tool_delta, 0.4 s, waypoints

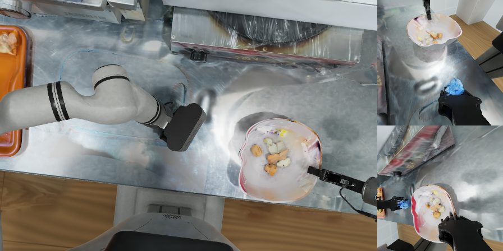R 336 734 -131, -47 87 14, 83 49 -26, 4. L 10 779 -31, 34 91 -22, -54 0 -84, 36. Camera 808, 4 100 -2, 100 -4 0

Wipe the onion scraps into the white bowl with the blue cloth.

R519500507500500500496 L500500500500500500464
